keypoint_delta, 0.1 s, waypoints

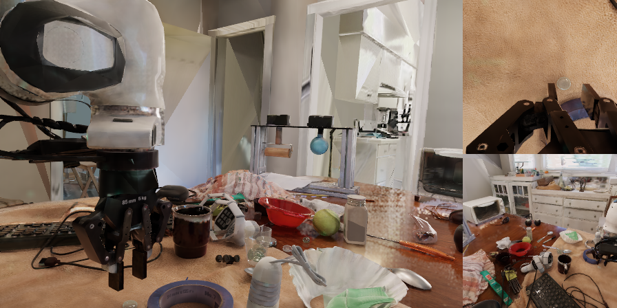R -127 199 396, 0 100 0, 55 0 84, 29. Camera 249, 0 9 100, 100 -4 0

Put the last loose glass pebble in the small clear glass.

R499526501496501496502501504
